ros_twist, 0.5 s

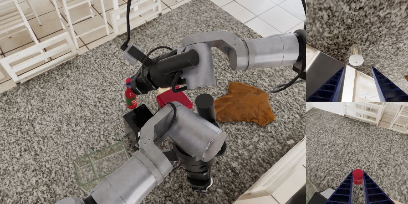R 552 38 173, 67 38 -64, 49 -87 0, 21. L 199 2 96, -16 -18 -97, 71 -70 1, 61. Camera 121 230 770, 46 -30 -84, -55 -83 0

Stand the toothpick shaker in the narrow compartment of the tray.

right_twist: {linear: {x: 0.033, y: -0.001, z: 0.000}, angular: {x: 0.00, y: 0.00, z: 0.00}}
right_gripper: {position: 0.007}
left_twist: {linear: {x: -0.013, y: -0.010, z: -0.057}, angular: {x: 0.00, y: 0.01, z: -0.02}}
left_gripper: {position: 0.023}
